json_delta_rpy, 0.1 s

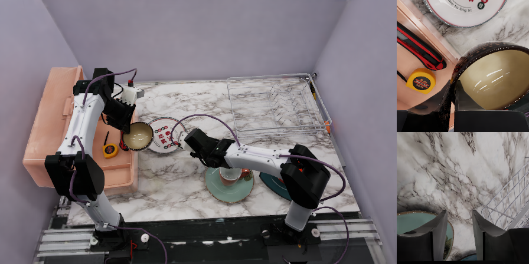R 317 -39 94, 67 11 -74, 72 -33 60, 34. L 346 273 199, 24 -29 -93, -55 -83 12, 7. Camera -154 17 924, 55 -1 -84, -3 -100 -1

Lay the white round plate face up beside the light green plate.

{"right": {"position": {"x": -2.3, "y": 11.7, "z": -5.2}, "rotation": {"roll": -0.7, "pitch": -1.2, "yaw": 2.0}}, "left": {"position": {"x": 6.9, "y": 7.1, "z": 1.2}, "rotation": {"roll": -0.2, "pitch": -0.4, "yaw": 1.5}, "grip": 0.00}}
